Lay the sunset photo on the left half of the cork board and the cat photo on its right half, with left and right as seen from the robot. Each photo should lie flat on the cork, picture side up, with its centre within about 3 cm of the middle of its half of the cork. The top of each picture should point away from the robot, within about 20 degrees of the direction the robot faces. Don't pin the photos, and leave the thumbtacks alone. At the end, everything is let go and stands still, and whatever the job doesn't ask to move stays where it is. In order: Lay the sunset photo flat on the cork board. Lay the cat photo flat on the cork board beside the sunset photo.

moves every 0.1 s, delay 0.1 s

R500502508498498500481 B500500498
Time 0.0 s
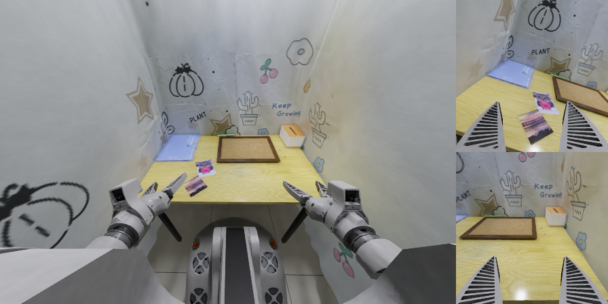C539 R568604333501541591600501499118e548559176 L439599336500536593595471511119e454557173 E500539

R501506516496496500481
R500505528495494500490
R500506534494492500500
R496505538494491499500
R493505538494491499500
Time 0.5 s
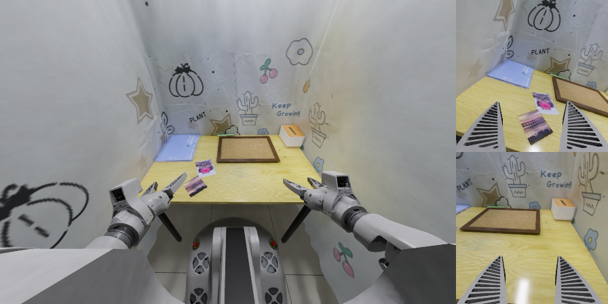C539 R569610344492552585600501509097e556579193 L439598336500536593595471511119e454557173 E500539

R484505533495491499500
R478504528495491498500
R469504517497492499500e520515538
R466503510498494499500e511508522
R466505503498495499500
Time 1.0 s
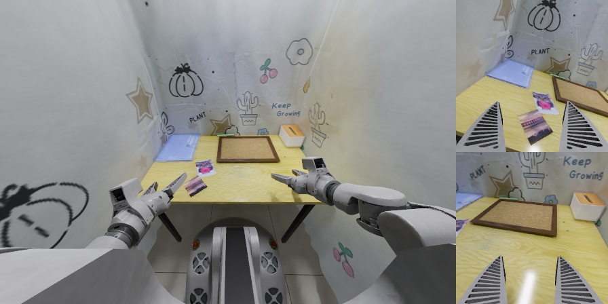C539 R557614354482559579597500522097e567594216 L439599336500536593595471511119e454557173 E500539

R467503501499495499500
R467503500500496499500
R468504500499496499500
R468504500499496499500
R467504500499496499500
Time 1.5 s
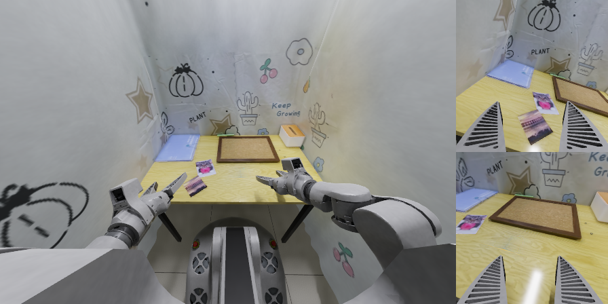C539 R539616354476560576595500530097e567596220 L439599336500536593595471511119e454557173 E500539

R466504499499496500500
R467505499499496499500
R466505499498496499500
R467504500498496499500e514505526
R469504501499496498500e511505527
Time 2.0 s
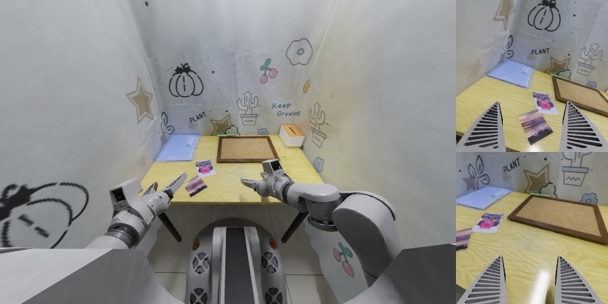C539 R520618353470562573593502537097e567597225 L439599336500536593595471511119e454557173 E500539

R470504503500496497500
R467503502500496499500
R467502502500496500500
R466503501499496500500e493503521
R467503501499497499500e493503522
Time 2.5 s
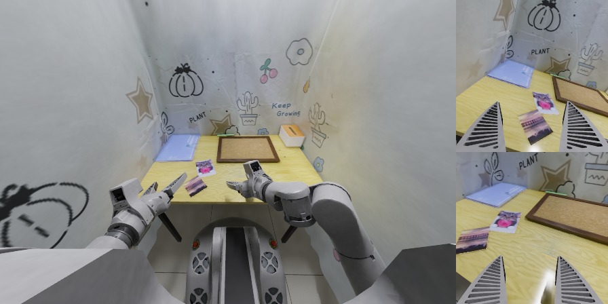C539 R503622352465564569590501544097e567599234 L439599336500536593595471511119e454557173 E500539

R467502503500497499500
R466501503500496500500
R466501503500496500500
R466501503500496499500
R466502502500496499500
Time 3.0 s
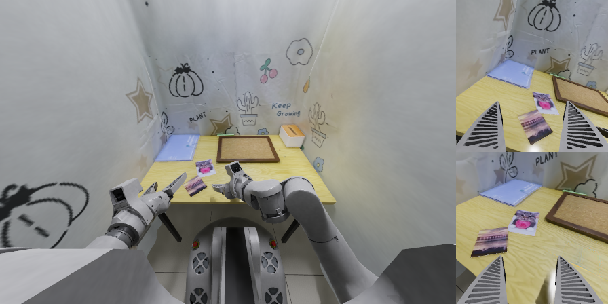C539 R486624351462565566586500550097e561600242 L439599336500536593595471511119e454557173 E500539

R465502502500496499500
R466502502500496500500
R466501503500497500500
R465502503500497500500
R464501502500496500500
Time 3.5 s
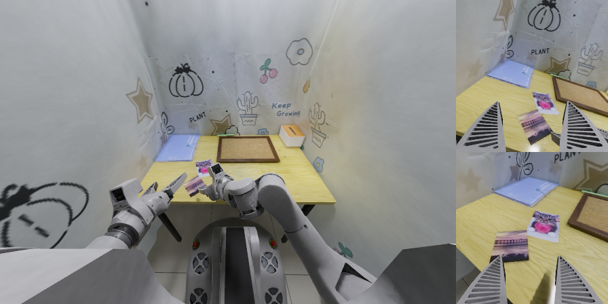C539 R468627350458567561582500557097e553599249 L439599336500536593595471511119e454557173 E500539

R468503505500497500500
R472504507500498500500
R478504507e495497517
R485504509500499500500e500498516
R491505511
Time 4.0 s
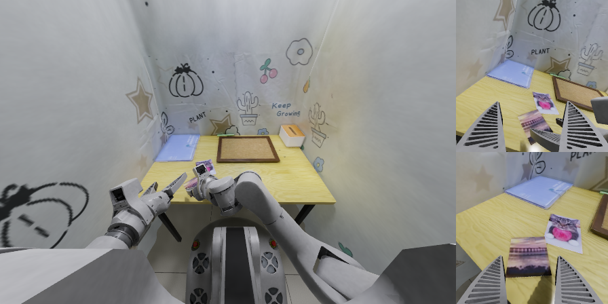C539 R456630353456567559580500560097e548598255 L439599336500536593595471511119e454557173 E500539

R492505508
R493504506
R494503506
R496500504
R497500504
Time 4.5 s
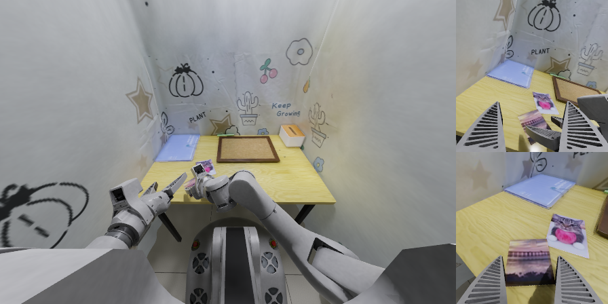C539 R453633355456568559580500560097e548597259 L439599336500536593595471511119e454557173 E500539

R497501504e504499507
R497501504e505499508
R499502505
R498502505
R498501503
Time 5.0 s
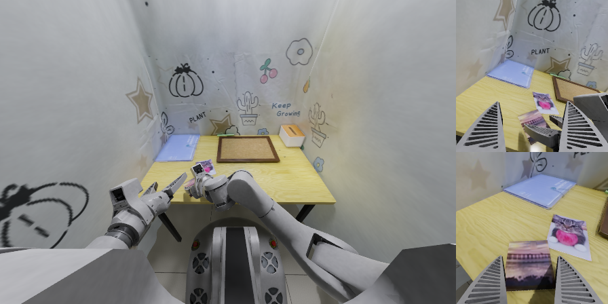C539 R452634357456568559580500560097e549597261 L439599336500536593595471511119e454557173 E500539

R498500501
R498499500
hold
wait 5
R496501504500498500500
R493503507500496500500
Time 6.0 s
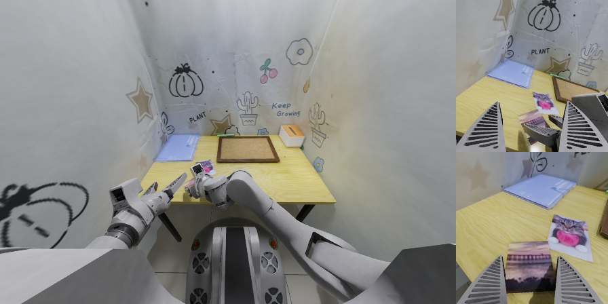C539 R451634357455567559579500561097e549597262 L439599336500536593595471511119e454557173 E500539

R495505508
R498506506
R500506502
R501505501e508500504
R501504500e508500505
